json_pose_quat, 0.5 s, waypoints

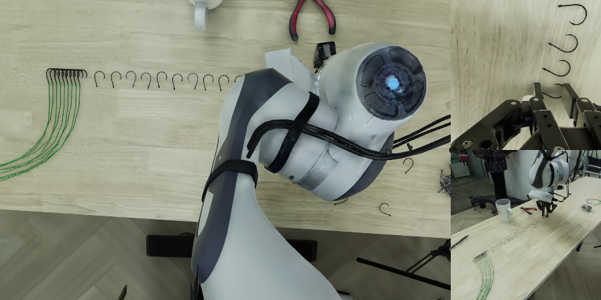R 648 -161 14, -1 0 -100, 99 14 -1, 28. Camera 645 -10 751, -15 2 -99, 1 -100 -2
{"arm": {"position": [0.648, -0.161, 0.014], "rotation": [0.002, -0.656, -0.755, 0.003], "gripper": 0.028}}

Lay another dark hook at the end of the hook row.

{"arm": {"position": [0.640, -0.162, 0.029], "rotation": [0.002, -0.653, -0.757, 0.001], "gripper": 0.054}}
